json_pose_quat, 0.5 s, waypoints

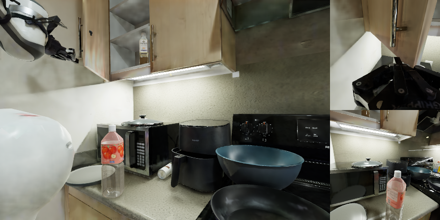R 403 463 558, 96 25 -16, 25 -97 -2, 0. Camera -39 -291 316, 86 51 0, 51 -86 -1
{"arm": {"position": [0.403, 0.463, 0.558], "rotation": [0.089, -0.756, -0.090, -0.642], "gripper": 0.000}}

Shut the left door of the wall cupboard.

{"arm": {"position": [0.451, 0.422, 0.548], "rotation": [0.110, -0.755, -0.073, -0.643]}}
